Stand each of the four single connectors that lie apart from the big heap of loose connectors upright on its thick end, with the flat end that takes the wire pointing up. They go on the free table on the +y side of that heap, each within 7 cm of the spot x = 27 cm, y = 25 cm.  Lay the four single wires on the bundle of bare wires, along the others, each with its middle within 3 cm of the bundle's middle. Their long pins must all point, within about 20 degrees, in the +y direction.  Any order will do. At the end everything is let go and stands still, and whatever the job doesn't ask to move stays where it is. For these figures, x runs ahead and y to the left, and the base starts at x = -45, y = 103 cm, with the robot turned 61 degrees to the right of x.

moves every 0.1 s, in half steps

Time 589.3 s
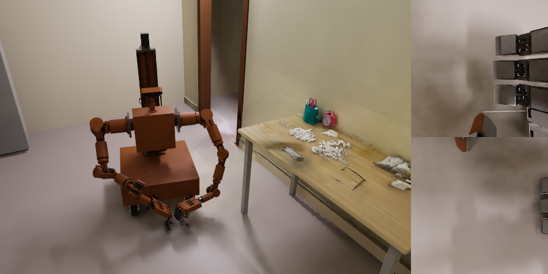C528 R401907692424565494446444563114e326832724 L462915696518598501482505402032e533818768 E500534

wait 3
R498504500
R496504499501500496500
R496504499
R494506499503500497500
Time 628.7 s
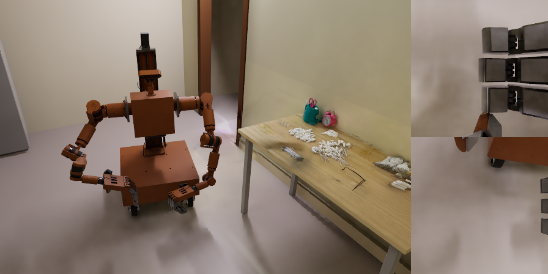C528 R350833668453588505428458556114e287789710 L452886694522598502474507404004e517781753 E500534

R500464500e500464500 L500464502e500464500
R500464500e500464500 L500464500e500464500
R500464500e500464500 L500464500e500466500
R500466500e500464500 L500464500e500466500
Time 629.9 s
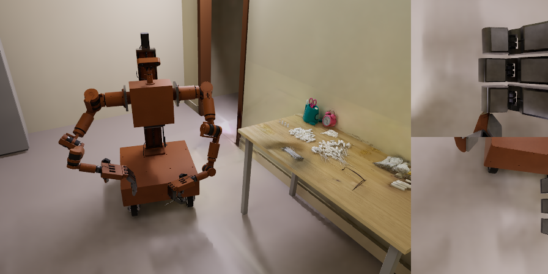C528 R350811668453588505428458556114e287767710 L452864694522598502474507404004e517759753 E500534

R500464500e500464500 L500464500e500464500
R500464500e500464500 L500464500e500464500
R500464500e500464500 L500464500e500464500
R500464500e500464500 L500464502e500464500
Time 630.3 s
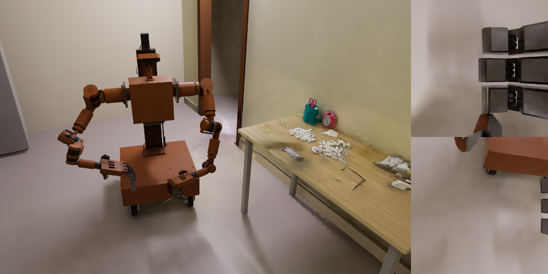C528 R350805668453588505428458556114e287761710 L452858694522598502474507404004e517753753 E500534

R500464500e500464500 L500464500e500464500
R500464500e500464500 L500464500e500464500
R500464500e500464500 L500464500e500464500
R500464500e500464500 L500464500e500464500
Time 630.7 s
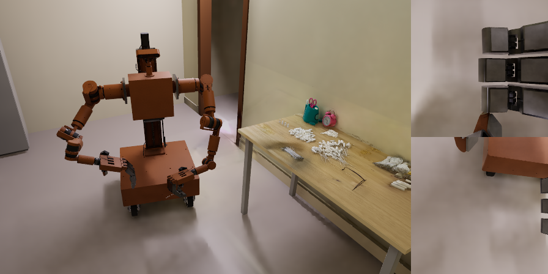C528 R350798668453588505428458556114e287754710 L452851694522598502474507404004e517745753 E500534

R500464500e500466500 L500464500e500464500
R500466500e500466500 L500464500e500464500
R500466500e500466500 L500466500e498466500
R500480500e500480500 L500480500e498480500
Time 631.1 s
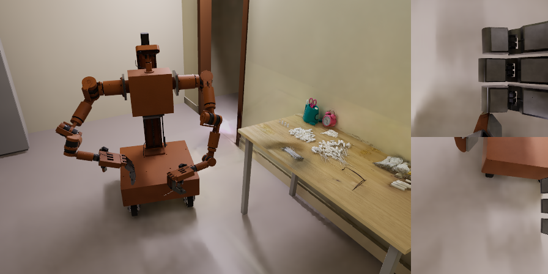C528 R350792668453588505428459556114e287748710 L452844694522598502474507404004e517739753 E500534

R500494500e500494500 L500494500e500494500
Re500500500 Le500500500
Re498500500 Le500500500
Re498500500 Le500500498
hold
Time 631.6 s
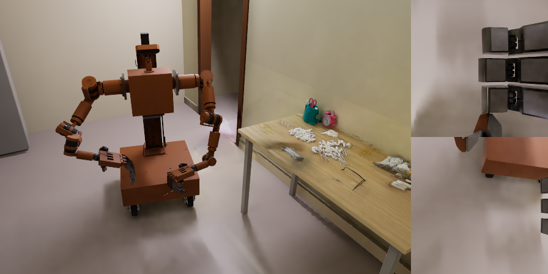C528 R350791668453588505428458555114e287747710 L452844694522598502474507404004e518738753 E500534

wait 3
R500484500e500484500 L500486500e500486500
R500470500e500470500 L500472502e500472500
R500464500e500464500 L500464500e500464500
R500464500e500464500 L500462500e500464500
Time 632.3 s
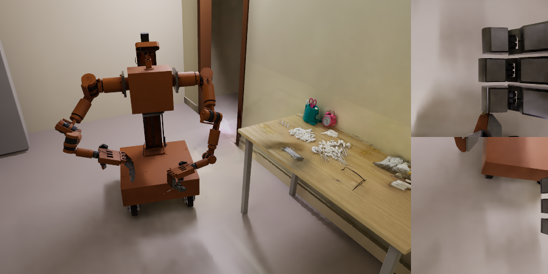C528 R349786668452588505428458555114e287742710 L452839694522598502474507404004e517733753 E500534

R500464500e500464500 L500464500e500464500
R502464500e500464500 L500464500e500464500
R500464500e500464500 L500464500e500464500
R500464500e500464500 L500464500e500464500
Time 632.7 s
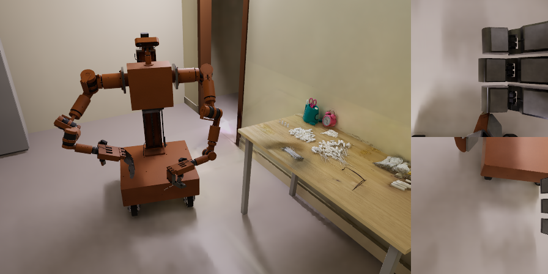C528 R350779668453588505428458555114e287735710 L452831694522598502474507404004e517726753 E500534

R500464500e500464500 L500464500e500464500
R500464500e500466500 L500464500e500464500
R500464500e500464500 L500464500e500464500
R500466500e500464500 L500464500e500464500
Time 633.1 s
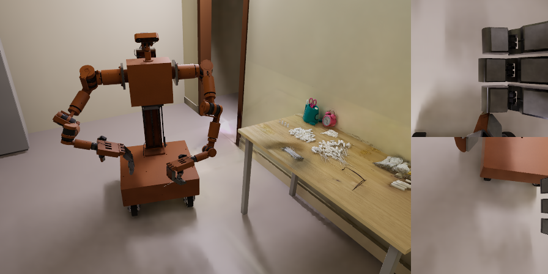C528 R350772668453588505428458555114e287728710 L452824694522598502474507404004e517719753 E500534

R500464500e500464500 L500464500e500464500
R500464500e500464500 L500464500e500464500
R500464500e500464500 L500464498e500464500
R500464500e500464500 L500464500e500466500
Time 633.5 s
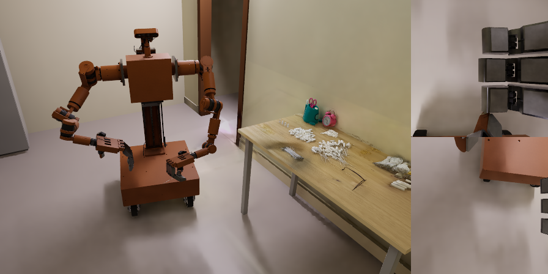C528 R350765668453588505428458555114e287721710 L452817694522598501474507404004e517712753 E500534

R500464500e500464500 L500464500e500464500
R500464500e500464500 L500464500e500464500
R500464500e500466500 L500464500e500464500
R500464500e500464500 L500464500e498464500
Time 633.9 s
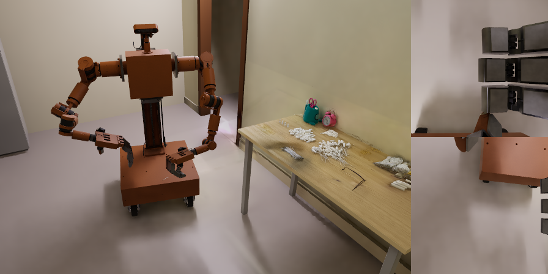C528 R350758668453588505428458555114e287714710 L452810694522598501474507404004e517705753 E500534

R500464500e500464500 L500464500e498466500
R500464500e500464500 L500464500e500466500
R500466500e500466500 L500466500e500466500
R500464500e498466500 L500464500e500464500
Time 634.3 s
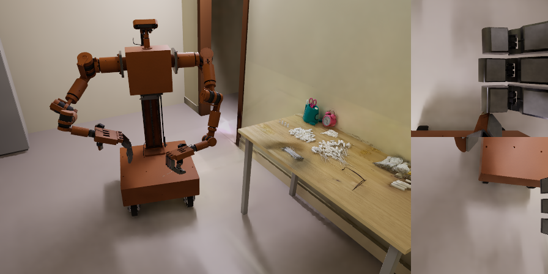C528 R350751668453588505428458555114e287707710 L452803694522598501474507404004e517698753 E500534

R500464500e500464500 L500464500e500464500
R500464500e500464500 L500464500e500464500
R500464500e500464500 L500464500e500464500
R500464500e500464500 L500464500e500464500
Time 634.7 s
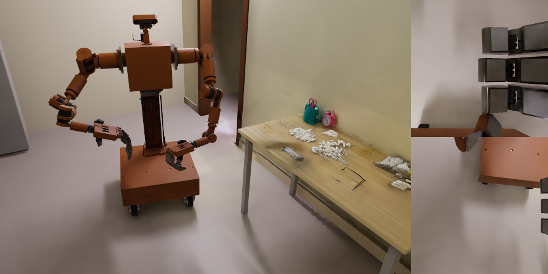C528 R350743668453588505428458555114e287699710 L452796694522598501474507404004e517690753 E500534

R500464500e500464500 L500464500e500464500
R500464500e500464500 L500464500e500464500
R500464502e500464500 L500464500e500464500
R500464500e500464500 L500464500e500464500
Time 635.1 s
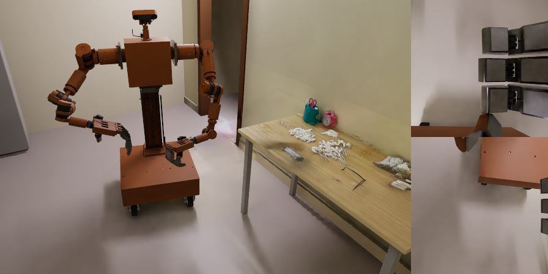C528 R350737668453588505428458555114e287693710 L452789694522598501474507404004e517684753 E500534

R500464500e500464500 L500464500e500464500
R500464500e500464500 L500464500e500464500
R500464500e500464500 L500464500e500464500
R500464500e500464500 L500464500e500464500
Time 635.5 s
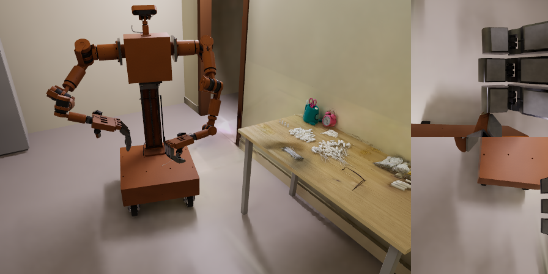C528 R350730668453588505428458555114e287686710 L452782694522598501474507404004e517677753 E500534

R500464500e500464500 L500464498e500464500
R500464500e500464500 L500464498e498464500
R500464500e500464500 L500464500e500464500
R500478500e500478500 L500478500e500478500
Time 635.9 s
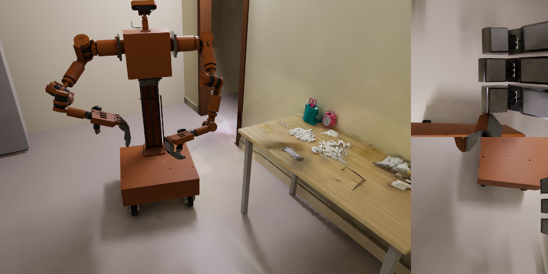C528 R350723668453588505428458555114e287680710 L453776694522598501474507404004e518671753 E500534

R500494500e500492500 L500492500e500492500
Re500500500 Le500500500
Re500500500 Le500500500
Re500500500 Le500500500
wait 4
L500492500
L500486500
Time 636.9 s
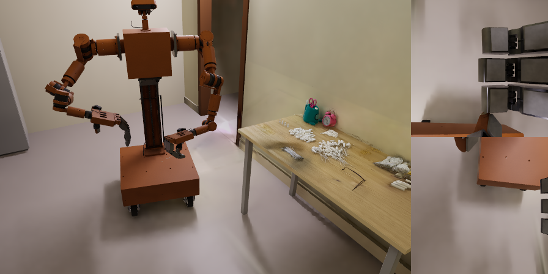C528 R350723668453588505428458555114e287679710 L452775695522598501474507404004e519669753 E500534

L500470498500496502500
L504454493498492501500
L504436491498488501500
L504420491498486501500
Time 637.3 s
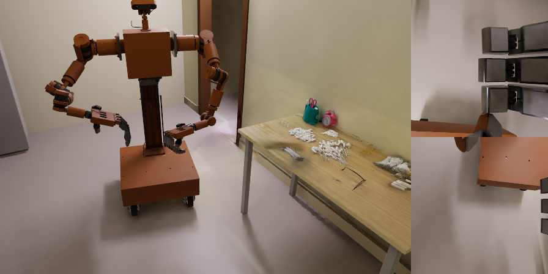C528 R350723668453588505428458555114e287679710 L452764694521598501480505402004e527659749 E500534

L503404486498486501500
L503396486498484501500
L508396485495482503500e569436513
L511398488495482503500e572450526
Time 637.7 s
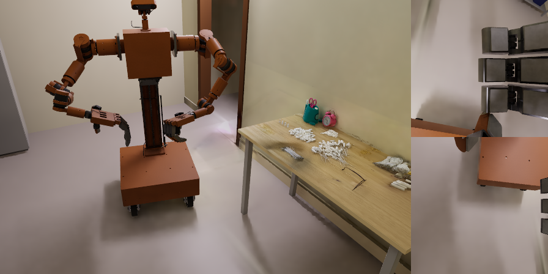C528 R350723668453588505428458555114e287679711 L453743691520598499491501400004e539644749 E500534

L525410492497482503500
L532420494497480503500
L546436499495480503500
L557444502497478505500e569496562
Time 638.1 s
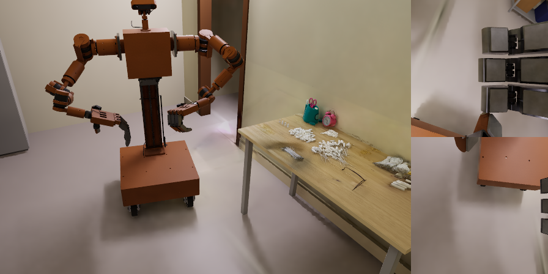C528 R349723668453588505428458556114e287679711 L460727690518598499505498400004e551637756 E500534

L576458502495476503500e575512578
L589472507495474503500
L599482510495474503500
L601486508495474505500
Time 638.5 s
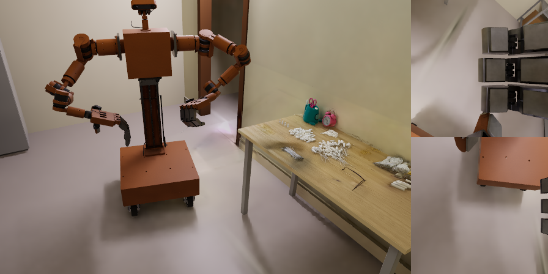C528 R349723668453588505428458556114e287679711 L479721691516599497523494403004e564637770 E500534

L603486509493474504500e549516586
L602488511493474502500e546518591
L606488512495474503500
L604488511495474503500
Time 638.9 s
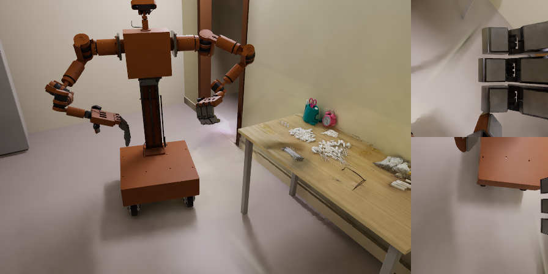C528 R349723668453588505428458556114e287679711 L501719693514599496541490410004e572638785 E500534

L605486509493472502500
L601486508493474502500e520500561
L602488511493474502500e518500560
L602488513493474502500
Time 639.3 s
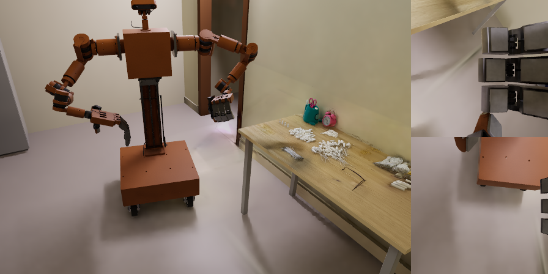C528 R349723668453588505428458556114e287679711 L522716695513599493558487420004e576637796 E500534

L592488510495476503500
L585490506495478503500
L573490505495482503500
L562492507496484501500
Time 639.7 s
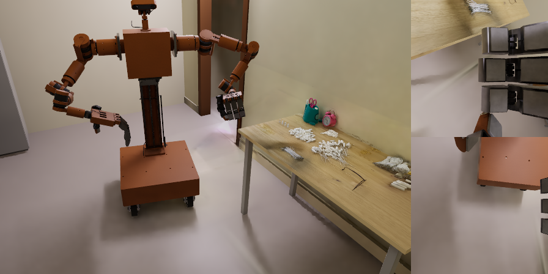C528 R349723668453588505428458556114e287679711 L538713696512599491569486429004e577635802 E500534

L548494506498488501500
L538496503498490501500
L526496502498494500500
L516496502
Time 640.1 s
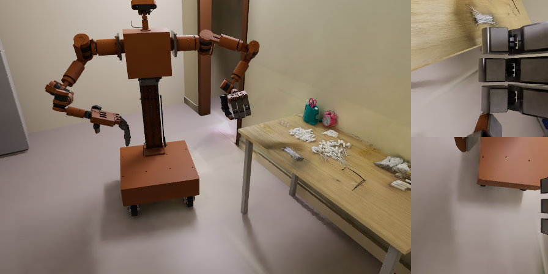C528 R349723668453588505428458556114e287679711 L545713697512599490573485434004e578635804 E500534

L506498499
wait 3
B504500502
B509501505
B514501507
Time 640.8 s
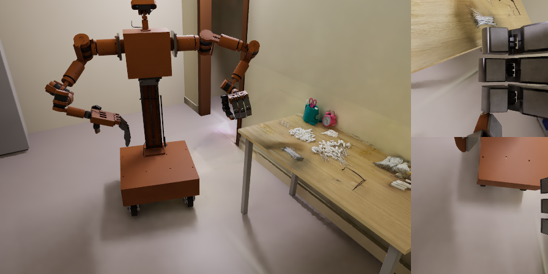C528 R350723667453588505428458556114e287679710 L546713697512599491574485434004e578635803 E500534

B518502508
B520502509
B520502510
B520502510
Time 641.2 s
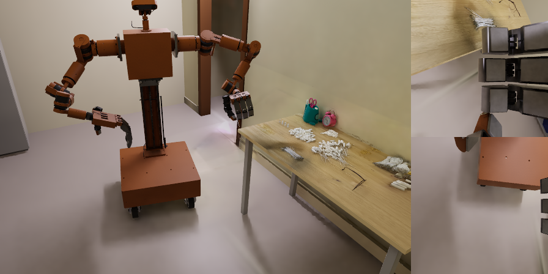C528 R353723662453588504427458554114e290679704 L549713694512599491575485435004e579635802 E500534

B520502510
B520502510
B520502510
B520501510
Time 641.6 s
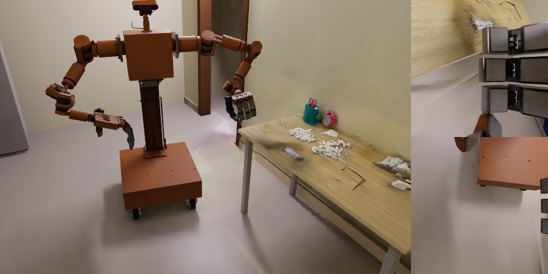C528 R357723657453588503426458553114e293679697 L552713692512599491576485437004e581635800 E500534

B520501510
B520501510
B520502510
B520502510
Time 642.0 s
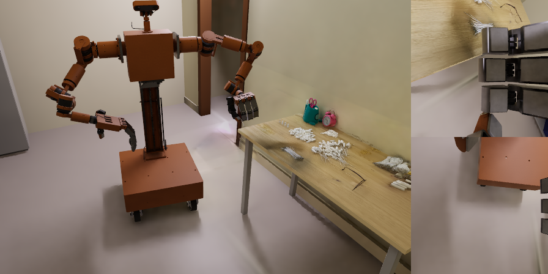C528 R361723651453588502425458552114e296679691 L556713690512599491577485438004e582635798 E500534

B520502510
B520502511
B520502511
B520502511
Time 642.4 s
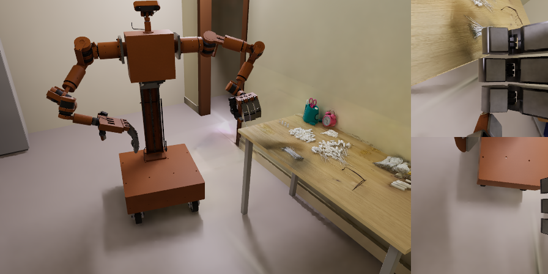C528 R365723646453588502424458551114e300679684 L559713688512599491578485439004e584635797 E500534

B520502510
B520501510
B520501510
B520501510
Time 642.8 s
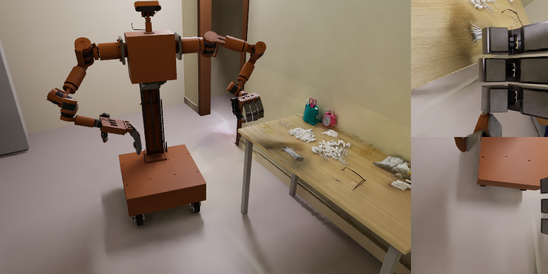C528 R370723641453588501424458549114e303679678 L563713687512599492579485441004e585635796 E500534

B520502510
B520502510
B520502510
B520502510
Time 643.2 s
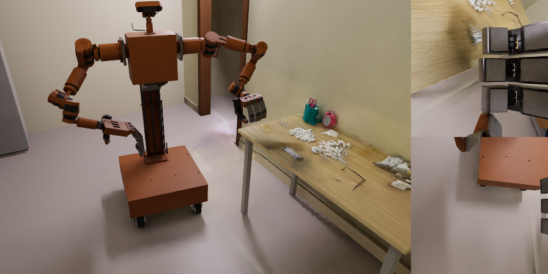C528 R375723635453588500423458548114e308679671 L567713685513599492580485442004e587635794 E500534

B520502510
B520501510
B520501511
B520501511
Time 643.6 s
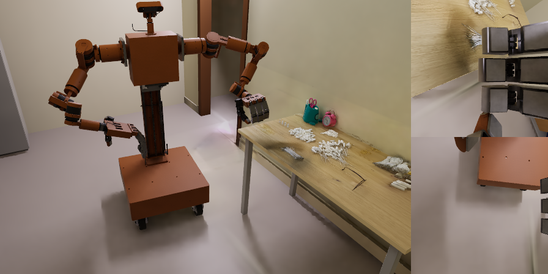C528 R378723630453588499422458546114e311679665 L570713683513599492581485444004e589635793 E500534

B520502510
B520502510
B520502510
B520502510
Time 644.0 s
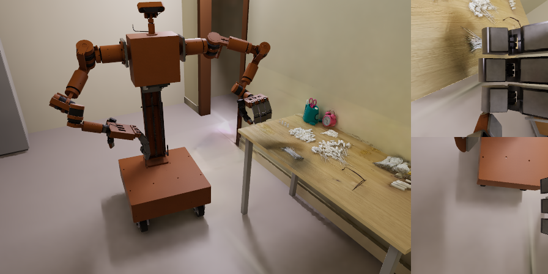C528 R383723625453588498421458545114e315679659 L573713681513599492582485445004e590635792 E500534

B520501511
B520501511
B520501510
B520502510
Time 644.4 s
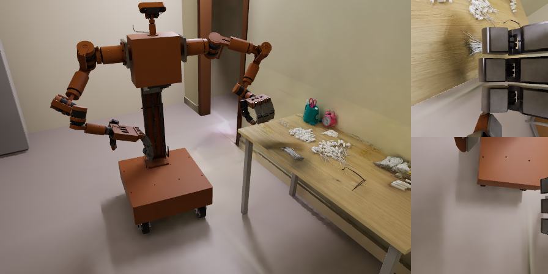C528 R388723620453588497420458544114e319679653 L577713680513599492583485447004e592635790 E500534

B520502510
B520502510
B520502510
B520501510
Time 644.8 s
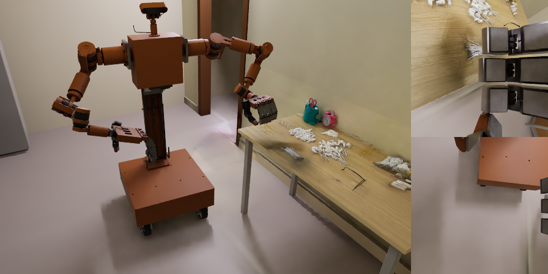C528 R392723616453588496419458542114e323679647 L581713678513599493584485448004e594635789 E500534

B520501510
B520501510
B520502511
B520502510
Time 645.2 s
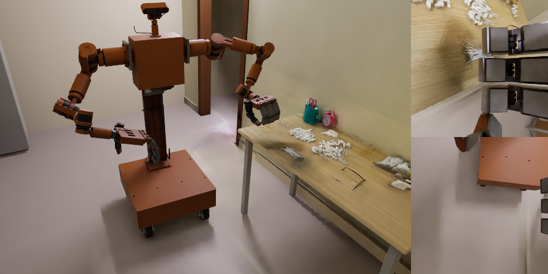C528 R397723611453588496419458541114e327679641 L584713677513599493585485449004e595635788 E500534

B520502510
B520502511
B520501510
B520501510
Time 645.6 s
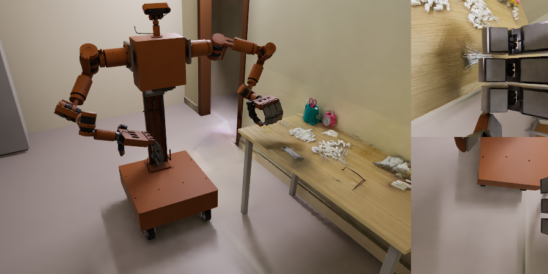C528 R402723606453588495418458539114e332679635 L588713676513599493586485451004e597635787 E500534

B520501510
B520501510
B520502510
B520502510
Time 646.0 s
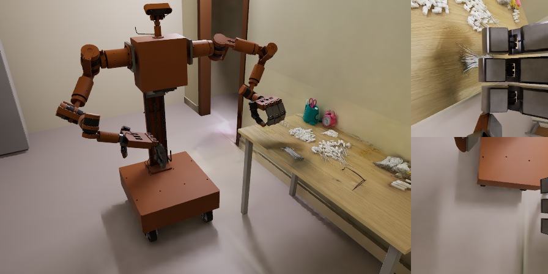C528 R407723601453588494417458538114e336679629 L592713674513599493587485453004e599635785 E500534

B520502510
B520501511
B520501511
B520501510
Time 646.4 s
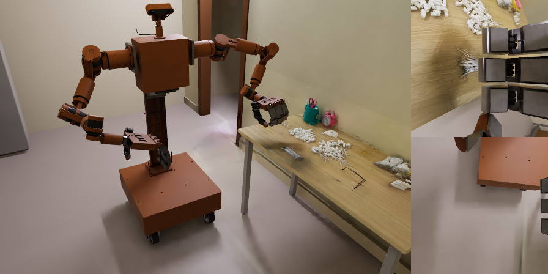C528 R412723597453588493417458536114e341679623 L595713673514599494588485454004e601635784 E500534

B520501510
B520502510
B520502510
B520502511
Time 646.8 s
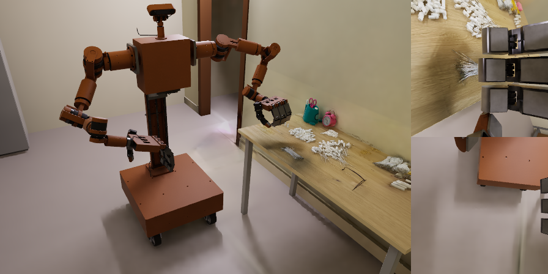C528 R417723593453588492416458535114e345679617 L599713672514599494588485456004e602635783 E500534

B520501511
B520501510
B520501510
B520501510
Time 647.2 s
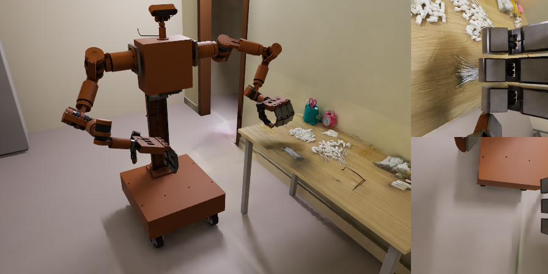C528 R422723588453588491415458533114e350679612 L603713671514599494589485457004e604635782 E500534

B520502510
B520502510
B520502510
B520501510
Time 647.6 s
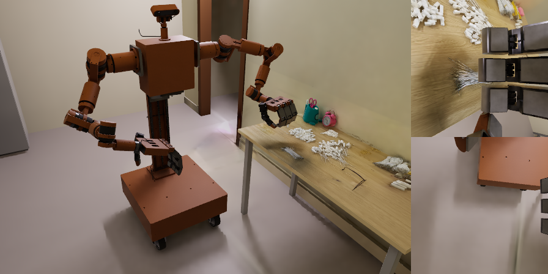C528 R428723584454588491415458532114e355679606 L607713670514599494590485459004e606635781 E500534

B520501510
B520501511
B520501511
B520502510
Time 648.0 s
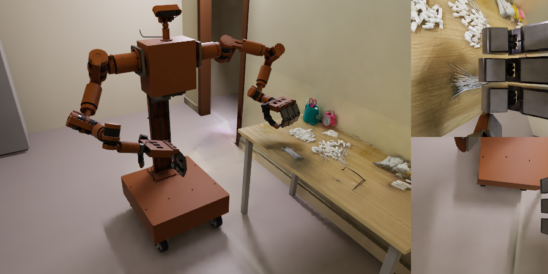C528 R433723580454588490414458530114e360679601 L611713669514599495591485460004e608635780 E500534

B520502510
B520502510
B520501510
B520501510
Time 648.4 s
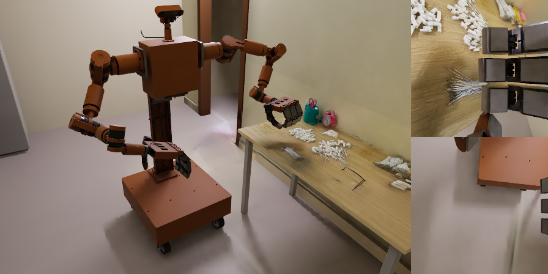C528 R439723576454588489414458529114e365679596 L615713668514599495591485462004e610635779 E500534

B520501510
B519501511
B519501510
B519501510
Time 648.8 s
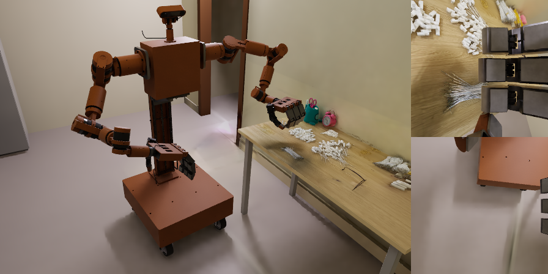C528 R444723572454588488413458527114e370679590 L618713667514599495592485464004e612635778 E500534

B520501511
B520502510
B520502510
B520502510
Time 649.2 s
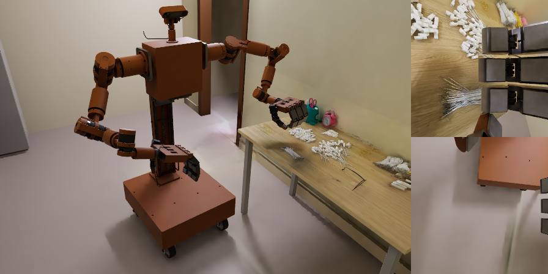C528 R450723568454588487413458526114e376679585 L622713666514599495593485465004e613635777 E500534

B515501508
B510500505
B506500503
hold
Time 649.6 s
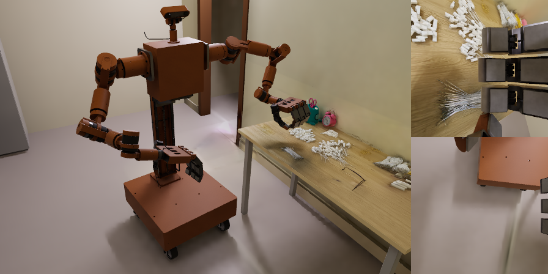C528 R453723566454588487413458525114e379679582 L624713666514599496593485466004e615635777 E500534

hold
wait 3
L499506502
L499512502
L499526502499498502500
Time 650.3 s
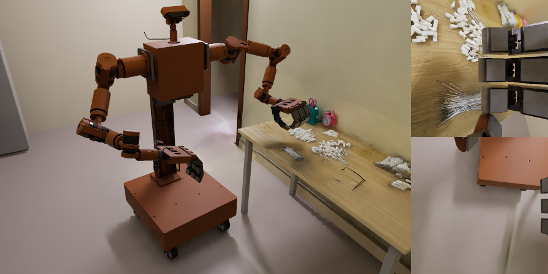C528 R453723566454588487413458525114e379679582 L625714666515599495593485467004e615636776 E500534

L499538502
L496550502
L497556500
L496560502498500499500
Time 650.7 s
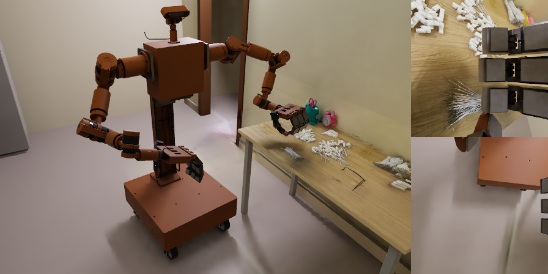C528 R453723566454588487412458525114e379679582 L625725667514599495593485467004e614643772 E500534

L496558502
L494554501
L494552501499502502500
L496542502
